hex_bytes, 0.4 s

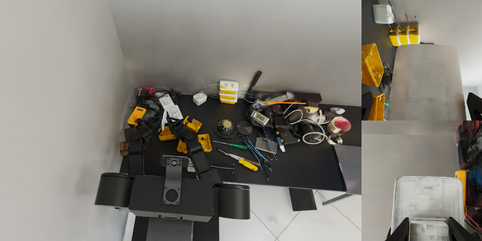R -64 1043 662, -71 -3 70, 1 100 5, 39. L -104 1050 649, 76 0 65, -1 -100 1, 99. Camera 1221, 1 85 53, 100 -1 0

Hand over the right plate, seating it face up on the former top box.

7FF7FD80180680780FBC37FA7F683A8048017FB01E
